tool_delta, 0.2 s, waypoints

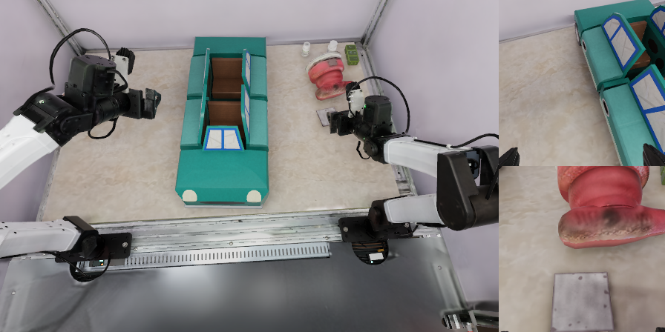R 294 730 524, -18 55 81, 97 -1 22, 84. L -275 557 456, 18 64 75, 97 0 -23, 94. Camera 829, 0 91 42, 100 0 0

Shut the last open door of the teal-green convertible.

R502500499500501500501 L500501500499499499501
